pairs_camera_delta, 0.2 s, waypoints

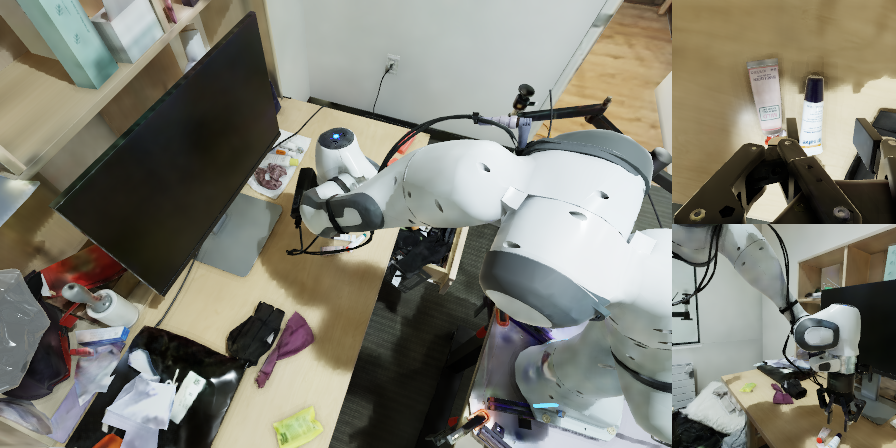R 3 5 988, 1 50 87, 9 -86 50, 46. Camera 921, 0 -51 -86

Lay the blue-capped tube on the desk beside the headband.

position x=-1 y=-1 z=-4 rotation rx=-0.6 ry=+1.1 rz=+1.7
